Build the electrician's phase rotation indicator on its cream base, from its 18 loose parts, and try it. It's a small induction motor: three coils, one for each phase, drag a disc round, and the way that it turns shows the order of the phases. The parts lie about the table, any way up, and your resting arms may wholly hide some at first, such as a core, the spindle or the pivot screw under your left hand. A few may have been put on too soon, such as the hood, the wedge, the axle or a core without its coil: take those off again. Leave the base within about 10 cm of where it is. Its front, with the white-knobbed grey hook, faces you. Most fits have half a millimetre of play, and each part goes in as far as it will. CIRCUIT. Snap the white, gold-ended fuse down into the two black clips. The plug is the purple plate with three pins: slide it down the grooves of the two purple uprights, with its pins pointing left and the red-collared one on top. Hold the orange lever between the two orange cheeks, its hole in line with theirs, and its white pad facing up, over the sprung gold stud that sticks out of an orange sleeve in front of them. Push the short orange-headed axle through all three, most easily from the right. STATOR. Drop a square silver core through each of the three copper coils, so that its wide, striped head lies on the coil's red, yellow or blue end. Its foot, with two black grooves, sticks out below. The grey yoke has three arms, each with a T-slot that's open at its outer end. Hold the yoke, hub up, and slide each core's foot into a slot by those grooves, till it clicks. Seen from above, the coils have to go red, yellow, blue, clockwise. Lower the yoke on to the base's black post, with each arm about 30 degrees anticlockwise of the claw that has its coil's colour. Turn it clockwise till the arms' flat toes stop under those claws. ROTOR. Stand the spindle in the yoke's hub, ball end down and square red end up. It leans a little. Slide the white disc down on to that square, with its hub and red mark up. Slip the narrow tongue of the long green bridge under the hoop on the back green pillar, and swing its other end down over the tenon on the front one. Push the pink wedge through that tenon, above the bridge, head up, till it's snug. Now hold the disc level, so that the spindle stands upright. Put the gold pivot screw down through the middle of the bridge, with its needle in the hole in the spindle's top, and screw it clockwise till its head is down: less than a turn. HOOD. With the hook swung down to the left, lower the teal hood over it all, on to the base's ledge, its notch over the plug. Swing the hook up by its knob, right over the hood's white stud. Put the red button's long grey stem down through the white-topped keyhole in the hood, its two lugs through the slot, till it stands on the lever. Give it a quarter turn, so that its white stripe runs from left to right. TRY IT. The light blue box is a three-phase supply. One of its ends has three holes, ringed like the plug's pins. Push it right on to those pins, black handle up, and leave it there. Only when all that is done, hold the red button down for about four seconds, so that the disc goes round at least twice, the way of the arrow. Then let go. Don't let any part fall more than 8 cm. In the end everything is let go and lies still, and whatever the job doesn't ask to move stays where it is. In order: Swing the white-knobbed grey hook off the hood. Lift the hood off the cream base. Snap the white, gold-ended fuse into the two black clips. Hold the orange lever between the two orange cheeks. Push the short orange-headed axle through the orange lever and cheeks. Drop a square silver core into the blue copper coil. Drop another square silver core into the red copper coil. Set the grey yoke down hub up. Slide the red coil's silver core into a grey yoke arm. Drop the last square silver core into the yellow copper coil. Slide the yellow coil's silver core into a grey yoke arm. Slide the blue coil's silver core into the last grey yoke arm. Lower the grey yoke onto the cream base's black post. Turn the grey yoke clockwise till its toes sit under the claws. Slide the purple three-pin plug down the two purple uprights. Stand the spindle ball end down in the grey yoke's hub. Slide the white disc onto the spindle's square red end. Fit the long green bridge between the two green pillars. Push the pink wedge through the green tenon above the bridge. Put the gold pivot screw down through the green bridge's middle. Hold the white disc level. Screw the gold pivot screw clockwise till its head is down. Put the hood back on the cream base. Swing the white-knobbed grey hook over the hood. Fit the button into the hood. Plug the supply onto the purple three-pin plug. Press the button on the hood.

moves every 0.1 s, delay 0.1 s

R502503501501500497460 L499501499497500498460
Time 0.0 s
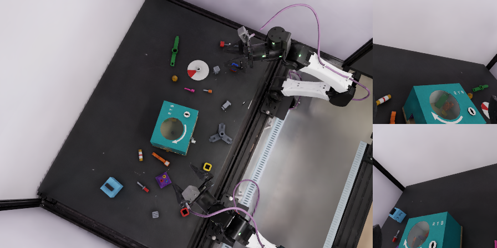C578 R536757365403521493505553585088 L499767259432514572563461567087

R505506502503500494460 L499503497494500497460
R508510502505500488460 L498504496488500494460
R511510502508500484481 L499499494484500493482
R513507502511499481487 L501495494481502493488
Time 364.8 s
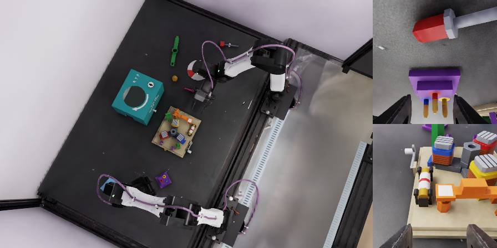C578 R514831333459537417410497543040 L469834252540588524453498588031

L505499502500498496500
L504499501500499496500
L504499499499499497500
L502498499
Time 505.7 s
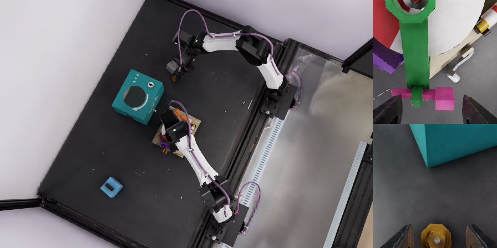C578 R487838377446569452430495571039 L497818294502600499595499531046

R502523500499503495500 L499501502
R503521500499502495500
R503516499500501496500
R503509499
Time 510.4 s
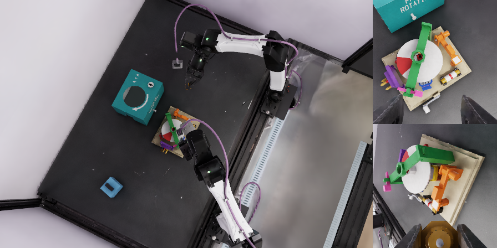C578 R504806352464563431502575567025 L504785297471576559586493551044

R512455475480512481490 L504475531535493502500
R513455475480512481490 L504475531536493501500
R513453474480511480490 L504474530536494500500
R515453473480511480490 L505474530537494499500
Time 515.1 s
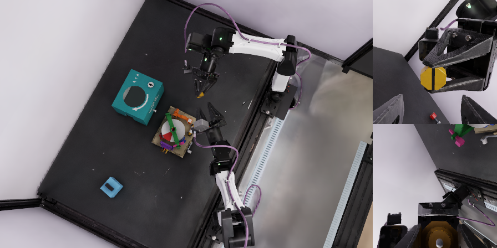C578 R515777334473549417558577526025 L519777325467492594574436520044

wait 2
L498500506
L496499512
L494498517
L494497518
L496496513500500500500
L497496511
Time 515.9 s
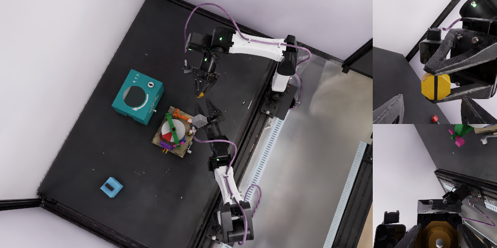C578 R515777334473549417558577526025 L517777329467493594574436521044

L497497509
L497499509
L497501509
L497500510
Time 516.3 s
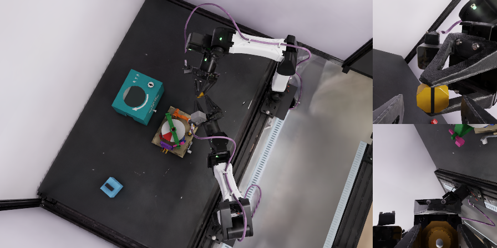C578 R515777334473549417558577526025 L516777332467493594574436521044

L497498510
L498498507
L499499504
hold
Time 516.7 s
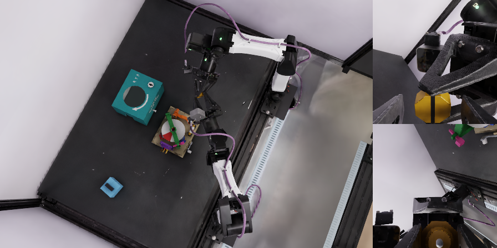C578 R515777334473549417558577526025 L515776334467492594574436521044

hold
hold
L500500501500501500460
L500500501500501500460
L500500500500501500473
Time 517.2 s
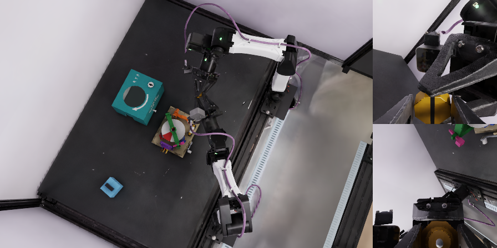C578 R515777334473549417558577526025 L515776335467493594574436521025

L500500500500500500476
L500500500500500500476
L500500500500500500476
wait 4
R500500500500500500516
R500499500500500500516
R502496507500500500515
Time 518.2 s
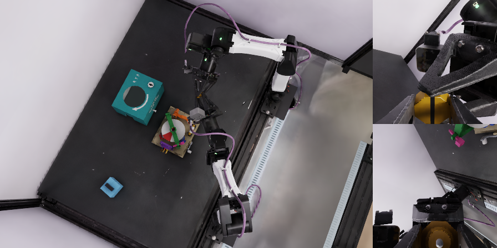C578 R515777334473549417558577526032 L515776335467493594574436521025

R504493513
R506492516
R506496517
R506499516498501497500
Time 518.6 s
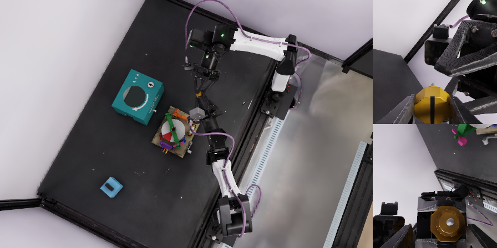C578 R516774336472549418556578528040 L515776335467493594574436521025

R506500512498501497500
R505499510498500497500
R504498509498500497500
R504498510498500497500
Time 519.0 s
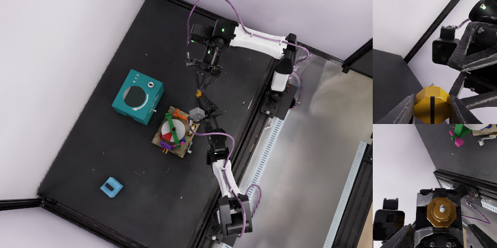C578 R517772340471550418556578528040 L515776335467493594574436521025

R504500510497501497500
R504501507497501496500
R502502504497501497500
R501502502497500497500
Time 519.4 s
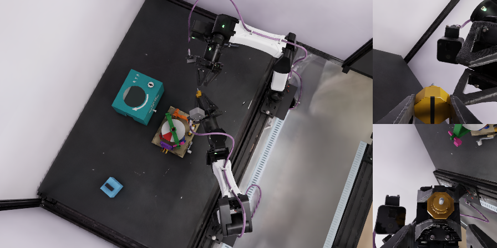C578 R518772342472550418556578528040 L515776335467493594574436521025

R500502502497501497500
R500502503497501497500
R499502503497501498500
R499502502497501498500
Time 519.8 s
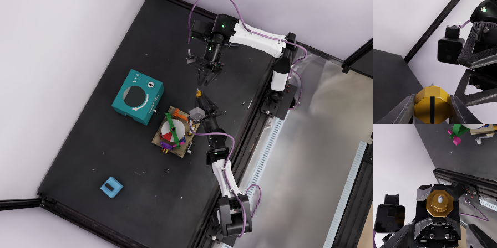C578 R518772342472550418557577528040 L515776335467493594574436521025

hold
hold
R500498499
hold
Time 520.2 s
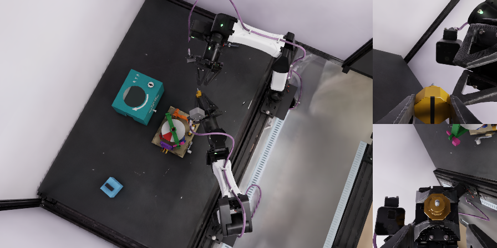C578 R518772342472550418558577527040 L515776335467493594574436521025

hold
hold
hold
hold
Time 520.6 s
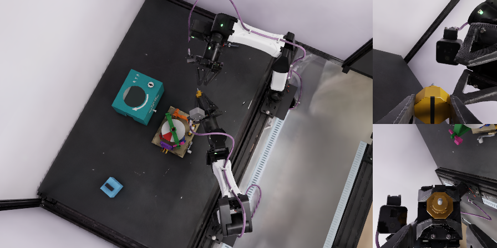C578 R518772342472549417558577526040 L515776335467493594574436521025

R500501500501500500477 L498503498497500501490
R500501500501500500477 L495506496494499503490
R500501500501500500485 L492510493488499505490
L488513490482498507490
